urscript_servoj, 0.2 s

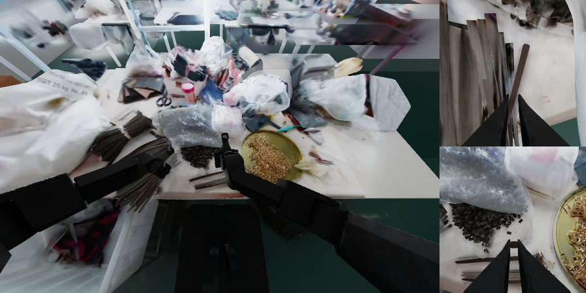R joints -17 11 66 -97 -22 -56 55, 472 6 102, 56 16 -81, 18 -98 -7, 12. L joints 19 -50 -62 91 51 10 -55, 415 294 21, 9 -5 -100, -51 -86 0, 16. Torso joints 20. Base. Camera 216 24 639, 49 -1 -87, 0 -100 1
servoj([-0.2960, 0.1944, 1.1534, -1.6953, -0.3812, -0.9768, 0.9565]) # right
rq_move(224) # right
servoj([0.3265, -0.8798, -1.0802, 1.5937, 0.8880, 0.1672, -0.9642]) # left
rq_move(215) # left
set_torso([0.020])
set_base([0.000, 0.000, 0.0000])

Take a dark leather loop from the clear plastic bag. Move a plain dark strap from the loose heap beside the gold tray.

rq_move(255) # right
rq_move(216) # left
set_base([0.000, 0.000, 0.0006])
